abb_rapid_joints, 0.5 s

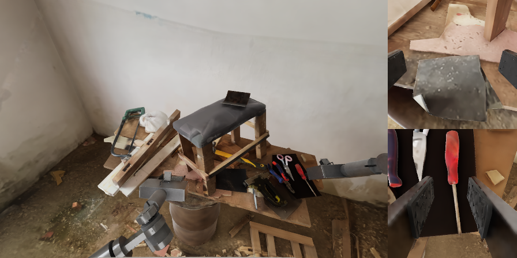R joints 122 -58 -85 -96 34 100 -3, 535 -506 77, 51 4 -86, 7 -100 -1, 33. L joints -92 -100 150 -100 44 73 -54, 547 92 39, 80 -12 -59, -11 -99 5, 94. Torso joints 387. Base. Head 0 40. Camera 57 2 732, 77 0 -64, 0 -100 0
T_ROB_R: MoveAbsJ [122.5,-58.4,-85.1,-96.2,34.3,99.6,-3.5], vmax, fine, tool0;
T_ROB_R: g_MoveTo 32.9;
T_ROB_L: MoveAbsJ [-91.5,-99.5,150.4,-100.4,44.4,73.4,-53.6], vmax, fine, tool0;
T_ROB_L: g_MoveTo 94.0;
Set_torso [387.1];
Set_base [0.0,0.0,0.0];
Set_head [0.0,40.0];

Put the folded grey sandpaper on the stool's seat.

T_ROB_R: g_MoveTo 31.4;
T_ROB_L: MoveAbsJ [-91.0,-100.7,149.6,-98.7,46.1,72.7,-54.9], vmax, fine, tool0;
T_ROB_L: g_MoveTo 93.8;
Set_head [0.0,39.9];
